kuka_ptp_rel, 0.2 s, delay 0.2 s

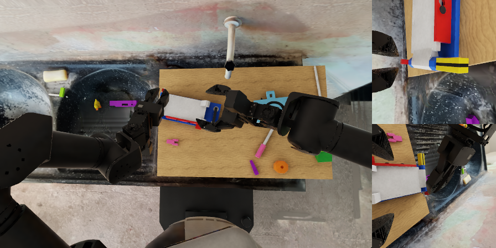R joints 95 -124 -82 -120 -74 23 6, 433 15 147, 27 77 -58, 94 -33 0, 91. L joints 49 157 8 -134 -45 44 -31, 495 156 106, 71 -15 -68, 20 98 0, 18. Camera 281 -5 890, 12 9 -99, 1 -100 -9

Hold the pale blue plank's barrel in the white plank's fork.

R: GRIP(92.4)
L: PTP_REL {A1 -0.36, A2 -0.04, A3 0.10, A4 -0.12, A5 0.09, A6 -0.12, A7 -0.03}
L: GRIP(17.9)
